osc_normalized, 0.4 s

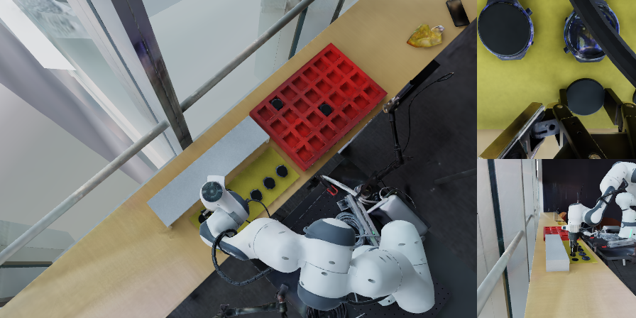R 550 274 17, 0 -1 -100, 0 100 -1, 43. Camera 341 362 1466, 20 -19 -96, -67 -74 1

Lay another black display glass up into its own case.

[-0.136, 0.002, 0.189, 0.000, 0.000, 0.000, 0.93]
